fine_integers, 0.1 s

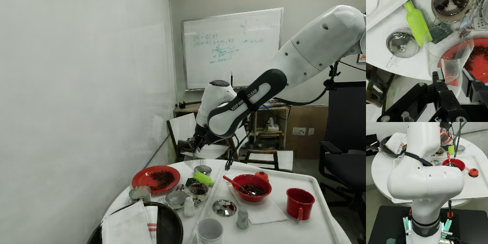R 807 -87 215, 41 -18 -90, 40 92 0, 24. Camera 430 563 563, 54 -80 -27, -83 -55 -6
80729,-8721,21512,5470,26337,-1275,2384

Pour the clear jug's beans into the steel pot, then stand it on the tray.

74810,-11614,23211,5544,28500,-709,17
